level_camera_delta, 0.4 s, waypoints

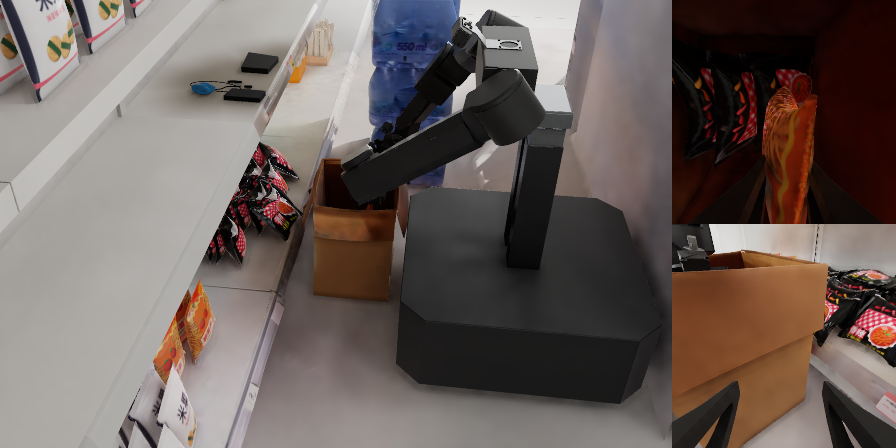R 111 1117 1960, -67 17 -72, -73 1 68, 64. L 97 1149 1736, 8 99 14, 99 -6 -13, 26. Camera 1371, 0 56 83, 100 0 0

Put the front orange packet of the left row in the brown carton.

R500500500500500500502 L503514498499500499496
